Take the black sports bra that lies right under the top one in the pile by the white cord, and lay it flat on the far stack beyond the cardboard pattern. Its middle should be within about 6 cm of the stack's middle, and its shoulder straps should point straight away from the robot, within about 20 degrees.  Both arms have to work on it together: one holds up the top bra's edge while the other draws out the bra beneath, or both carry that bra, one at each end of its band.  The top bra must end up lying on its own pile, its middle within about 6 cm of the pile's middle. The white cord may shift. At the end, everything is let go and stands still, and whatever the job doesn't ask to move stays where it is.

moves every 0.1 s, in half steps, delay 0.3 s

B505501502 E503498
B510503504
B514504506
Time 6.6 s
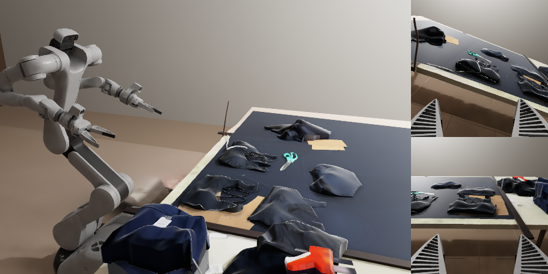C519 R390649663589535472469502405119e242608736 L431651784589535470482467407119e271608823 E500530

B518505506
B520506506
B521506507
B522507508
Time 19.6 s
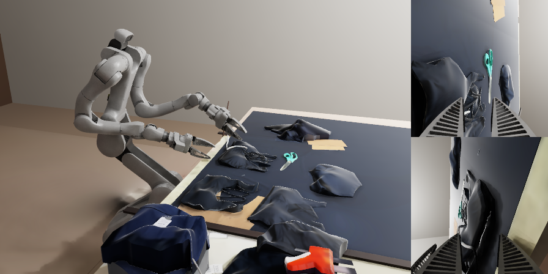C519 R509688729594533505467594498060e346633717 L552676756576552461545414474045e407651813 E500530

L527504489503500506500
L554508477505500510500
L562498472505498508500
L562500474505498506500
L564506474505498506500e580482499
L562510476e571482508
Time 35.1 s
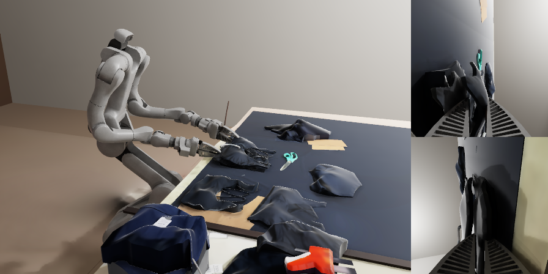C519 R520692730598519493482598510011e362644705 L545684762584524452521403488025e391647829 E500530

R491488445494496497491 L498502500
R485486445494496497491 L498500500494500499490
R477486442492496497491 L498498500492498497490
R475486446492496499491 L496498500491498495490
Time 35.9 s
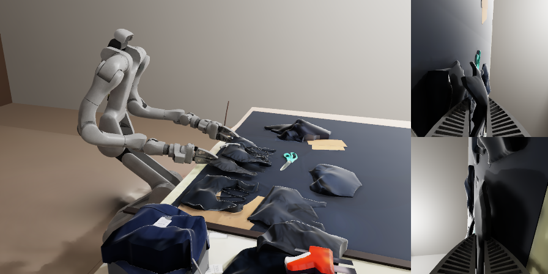C519 R515689703599515493485599501010e354641688 L545684763585519451520402497025e391647829 E500530

R481490470496496500491 L500502498
R482486451496496500491 L500498498
R478484440494496501491
R481490468
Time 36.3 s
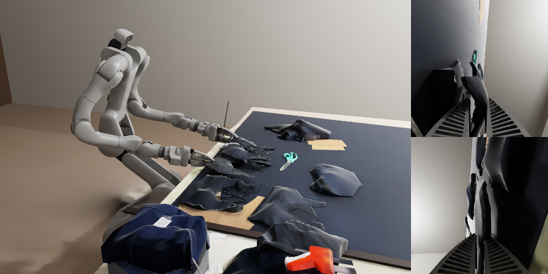C519 R511687693599515493485599497010e350637680 L544684764586514451516401501025e391647829 E500530

R483486465
R484482451498498500491
R483480445
R487488467498496500491
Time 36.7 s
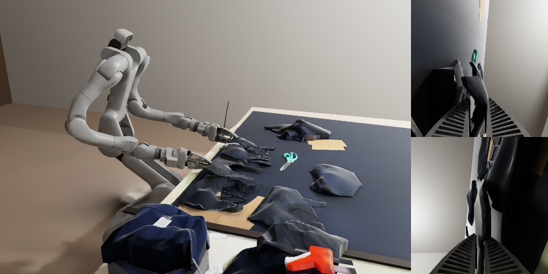C519 R508685681599516493484599494010e347632673 L544684763586514450516401501025e391647829 E500530

R492484477
R496478478502496498491
R496476480
R497482488504498498491
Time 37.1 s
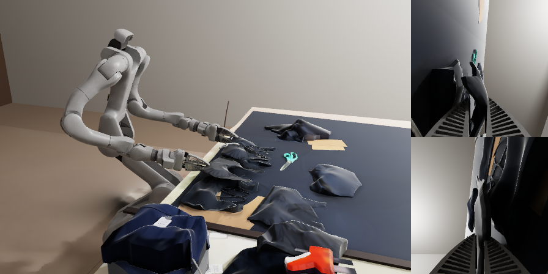C519 R506683670598516492483598492010e345628668 L544684763586513450516401501025e391647829 E500530

R497484492
R498486496
R498488498
R500488500
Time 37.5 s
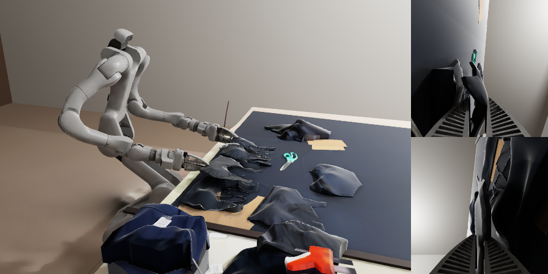C519 R505680665599515492484599494010e344626665 L544684764586513450516401501025e391647829 E500530

R500488500
R500488500502498498491
R500488500
R500490502
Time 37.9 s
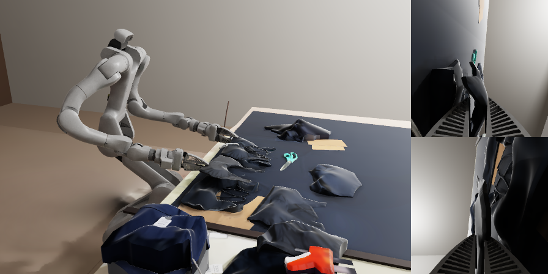C519 R505678662599515492484599494010e344625664 L544684764586513450516401501024e391647829 E500530

R499492508
R499494510
R501492510
R501492508
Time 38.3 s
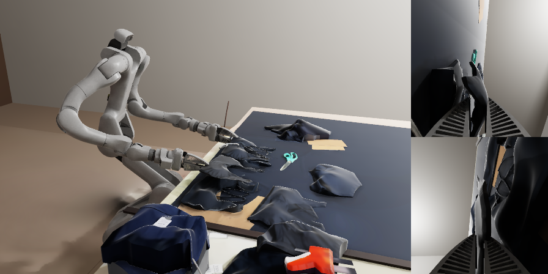C519 R505678661599515492485599495010e344624663 L544684764586513450516401501024e391647829 E500530

R501494508
R501496506
R500498504
hold
hold
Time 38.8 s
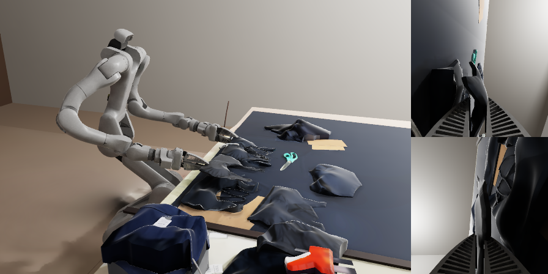C519 R505677662599514493485599495010e344624663 L544684764586513450516401501024e391647829 E500530

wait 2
R516490476504500500491
R530482453 L498500500502500498490
R533482447504500502491
R537488446 L496504500502500500490
R543486444504500500491 L496506500504502502490
R541488446 L496506500
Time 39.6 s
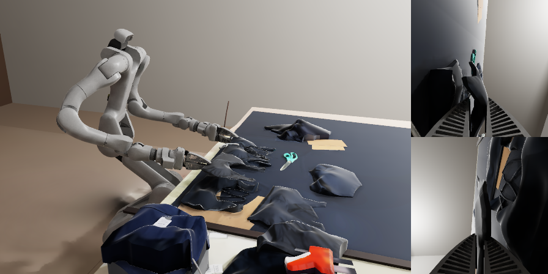C519 R509674655599514494485599498010e346624660 L544683763586513450515401501024e391647829 E500530

R543490446502502502491 L496504500504500500490
R547492443502502502491 L494502499504500500490
R543488448502502500491 L494502501
R545490446504502500491 L496504500504502502490
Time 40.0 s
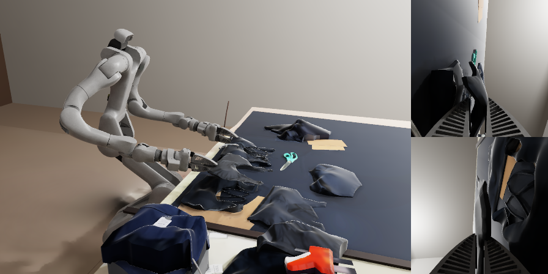C519 R517672645599515494485599500010e352625656 L543684764586514450516401499024e391647830 E500530

R551494443 L496506502506502501490
R547492445e545520492 L496502500
R549494447502502500491e550520493 L494502501504500500490
R553496445 L494506501506500501490
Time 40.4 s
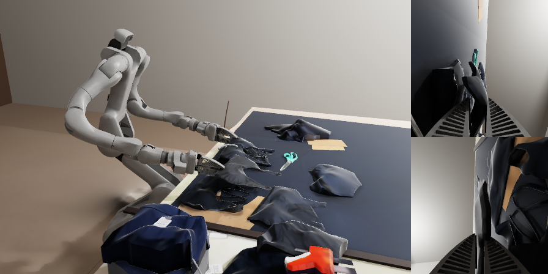C519 R525671635598516493484599503010e360627653 L543684764585515450516401497024e390647830 E500530

R553498447504502500491 L496506502
R554502451 L496504502504502502490
R558506449502502502491 L494504503506502501490
R561506446 L494502503
